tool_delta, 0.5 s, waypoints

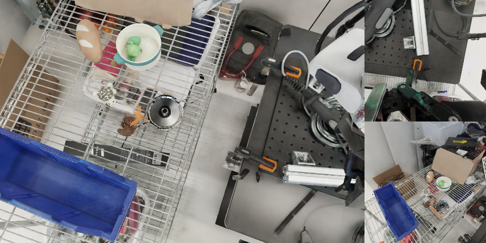R 239 427 71, 19 97 -13, -17 -10 -98, 89. Camera 758, 0 96 29, 100 0 0

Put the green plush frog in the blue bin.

R440456513497494522495
